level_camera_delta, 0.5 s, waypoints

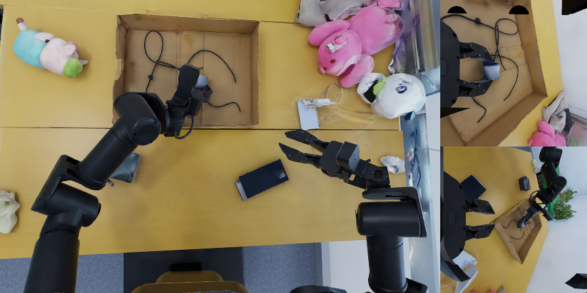R 298 756 84, -64 66 40, 53 0 85, 32. L 40 875 279, 21 79 57, 94 -1 -34, 54. Camera 912, 13 99 9, 99 -13 0

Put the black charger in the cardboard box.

R500500500501499499501 L498497502500500501521
